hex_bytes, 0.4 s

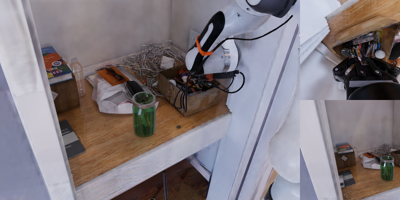R 220 638 992, -6 91 40, -99 1 -17, 17. Camera 756, 0 60 80, 100 0 0

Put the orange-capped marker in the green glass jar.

8A58008FC7DF7E77F9CDD
